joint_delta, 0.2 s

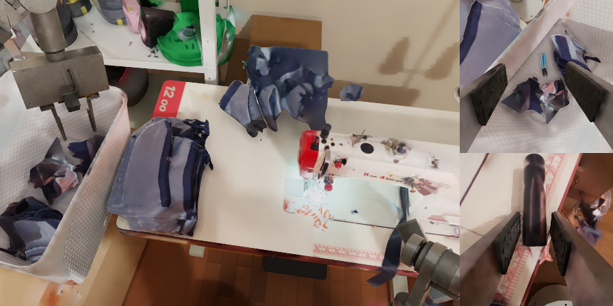R joints 111 -94 -83 -116 -40 113 39, 373 -486 21, 21 -52 -83, -93 -36 0, 28. L joints -159 -68 143 -80 -82 124 86, 489 378 251, -33 -3 -95, -60 78 18, 58. Camera 66 -30 930, 52 8 -85, 15 -99 0

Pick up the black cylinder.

R501500501500501500499472 L502503499500501498499499
